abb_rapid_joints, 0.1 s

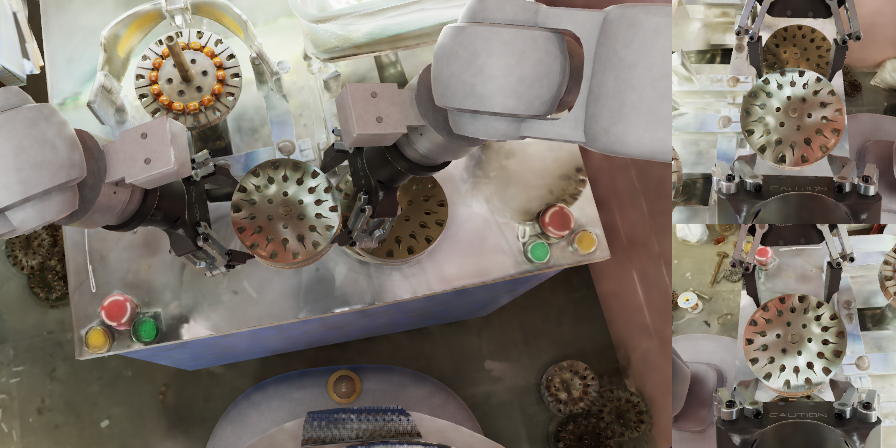R joints -121 -48 90 120 73 -39 -32, 323 9 115, -6 43 -90, 99 10 -2, 79. L joints 90 39 -53 -130 -81 26 25, 312 101 112, 5 -44 -90, -99 -15 2, 79. Camera 126 13 836, 24 -1 -97, -6 -100 0
T_ROB_R: MoveAbsJ [-121.2,-48.3,90.3,119.9,73.3,-38.6,-32.4], vmax, fine, tool0;
T_ROB_R: g_MoveTo 79.0;
T_ROB_L: MoveAbsJ [90.3,39.4,-53.3,-130.5,-81.1,26.4,25.3], vmax, fine, tool0;
T_ROB_L: g_MoveTo 79.2;

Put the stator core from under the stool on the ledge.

T_ROB_R: MoveAbsJ [-128.1,-57.7,94.6,119.9,80.3,-38.9,-19.5], vmax, fine, tool0;
T_ROB_R: g_MoveTo 75.4;
T_ROB_L: MoveAbsJ [81.3,30.8,-37.5,-132.4,-68.4,21.6,29.9], vmax, fine, tool0;
T_ROB_L: g_MoveTo 75.7;
